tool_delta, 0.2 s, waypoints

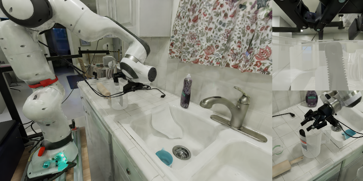R -129 223 836, -60 20 77, 79 3 61, 50. Camera 658, 0 38 93, 100 0 0

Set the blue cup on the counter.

R489492504501497497502
